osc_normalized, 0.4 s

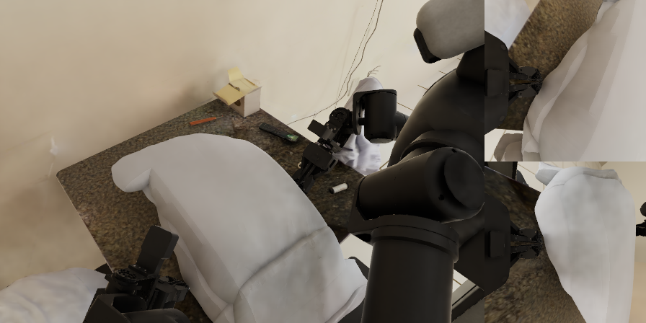R 290 94 37, 2 72 -69, 100 -2 0, 0. L 272 473 43, 22 -52 -83, -92 -38 -1, 0. Camera -51 574 746, 54 -46 -70, -65 -76 0

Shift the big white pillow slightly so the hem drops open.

[-0.048, 0.000, 0.006, 0.003, 0.010, 0.014, 1.00, -0.041, 0.001, 0.000, 0.000, 0.000, 0.000, 0.99]
